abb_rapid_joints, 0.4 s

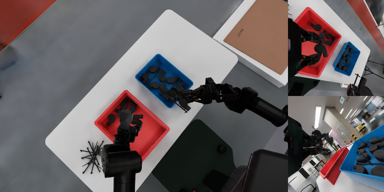R joints 21 -27 -4 -117 -166 23 -31, 422 -131 227, 68 73 -9, -55 43 -72, 3. L joints -61 40 -55 -103 43 73 -30, 514 86 160, 21 -48 -85, -87 -49 6, 39. Camera 401 112 1098, 16 -16 -97, -75 -66 -2
T_ROB_R: MoveAbsJ [20.6,-27.5,-4.4,-117.1,-165.9,23.3,-31.4], vmax, fine, tool0;
T_ROB_R: g_MoveTo 3.5;
T_ROB_L: MoveAbsJ [-61.0,39.7,-54.7,-102.6,42.8,73.0,-30.4], vmax, fine, tool0;
T_ROB_L: g_MoveTo 39.3;

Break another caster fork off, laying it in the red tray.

T_ROB_R: g_MoveTo 0.0;
T_ROB_L: MoveAbsJ [-74.2,24.6,-65.2,-72.3,34.9,83.6,-32.1], vmax, fine, tool0;
T_ROB_L: g_MoveTo 27.3;
